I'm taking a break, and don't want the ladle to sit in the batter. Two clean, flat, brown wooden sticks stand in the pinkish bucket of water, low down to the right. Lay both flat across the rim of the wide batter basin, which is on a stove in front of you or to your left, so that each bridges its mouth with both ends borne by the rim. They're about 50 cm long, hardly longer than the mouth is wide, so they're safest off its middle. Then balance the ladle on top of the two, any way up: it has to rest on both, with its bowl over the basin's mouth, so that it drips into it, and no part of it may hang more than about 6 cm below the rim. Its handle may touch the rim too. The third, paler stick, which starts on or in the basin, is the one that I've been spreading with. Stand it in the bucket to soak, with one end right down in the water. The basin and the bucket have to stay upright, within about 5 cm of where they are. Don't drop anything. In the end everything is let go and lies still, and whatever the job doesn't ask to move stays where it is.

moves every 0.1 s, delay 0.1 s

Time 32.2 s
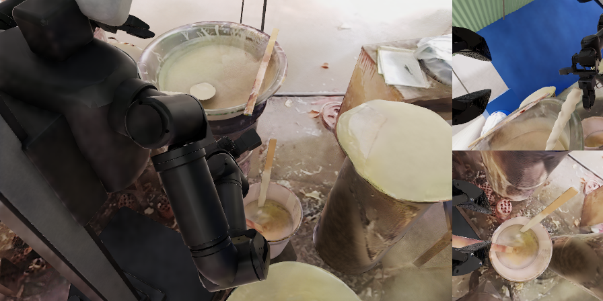C552 R509745408528593523543510410049e498664309 L443650483595510471508583555050e320639454

R491550473493518504500
R494540480494514502500
R494532484495511502500
R495520491497508501500e481508507
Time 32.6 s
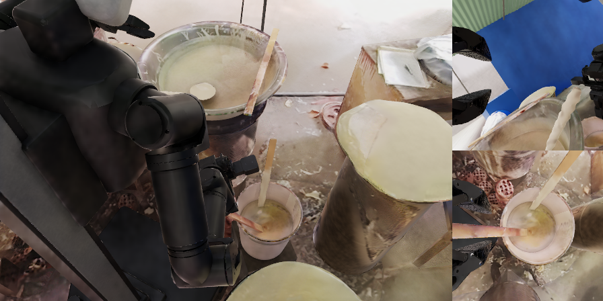C552 R506764398528596508520502402049e485670312 L443650483595510471508583555050e320639454

R496513494498505500500e486505505
R499506497
R500502499
hold
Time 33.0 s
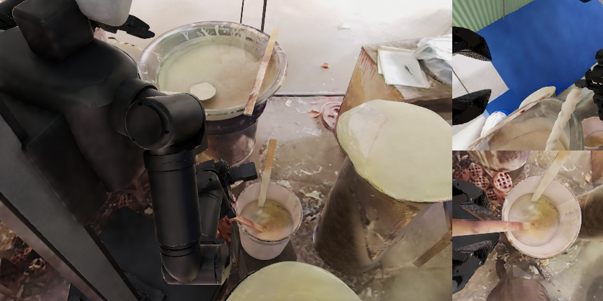C552 R506768395528596504514500401049e480672314 L443650483595510471508583555050e320639454

hold
R500506501
R502512501
R506522501500499501500
R508531501
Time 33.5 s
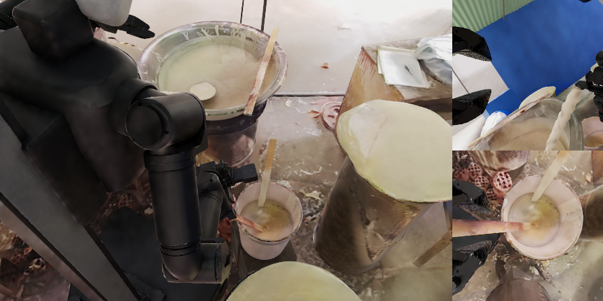C552 R506772396528596504514500401049e480673315 L443650483595510471508583555050e320639454

R508531500
R507528500
R505519501500499500500
R503512500
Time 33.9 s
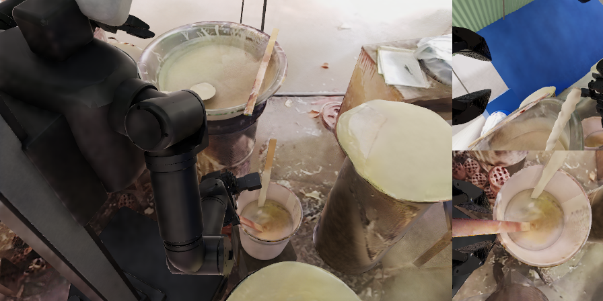C552 R510783396527596505515501401049e481675320 L443650483595510471508583555050e320639454

R501506500
R500502500
hold
hold
